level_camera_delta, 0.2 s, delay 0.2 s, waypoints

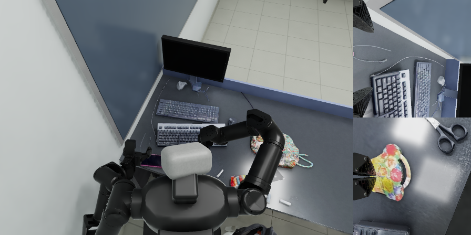R 129 1264 530, 0 100 8, -100 0 -5, 1. L -220 1118 541, 11 58 81, 99 0 -13, 92. Camera 1302, -1 84 55, 100 1 0

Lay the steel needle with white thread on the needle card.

R502518494499500500499
